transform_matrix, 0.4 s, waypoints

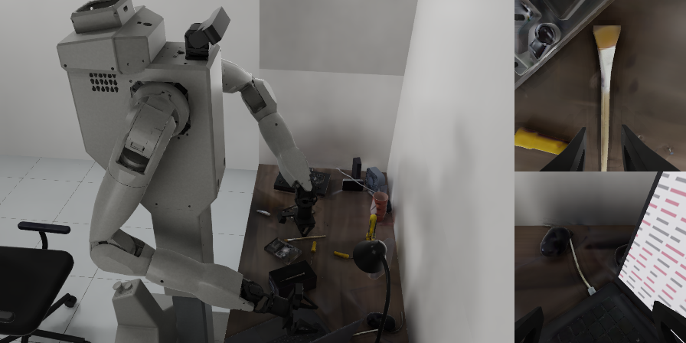R 452 -246 115, 94 -1 -35, -1 -100 0, 89. L 411 234 39, 0 1 -100, -25 97 1, 27. Base. Camera 379 -1239 1334, -8 82 -56, 99 10 0
right matrix: 0.349 -0.009 0.937 0.452 -0.005 -1.000 -0.008 -0.246 0.937 -0.002 -0.349 0.115; gripper: 0.089
left matrix: -0.967 -0.254 -0.004 0.411 -0.254 0.967 0.007 0.234 0.002 0.008 -1.000 0.039; gripper: 0.027
base: 0.000 0.000 0.000

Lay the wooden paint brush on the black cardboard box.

right matrix: 0.350 -0.009 0.937 0.452 -0.005 -1.000 -0.008 -0.246 0.937 -0.002 -0.350 0.115
left matrix: -0.968 -0.252 0.003 0.411 -0.252 0.968 0.003 0.234 -0.004 0.002 -1.000 0.010; gripper: 0.029
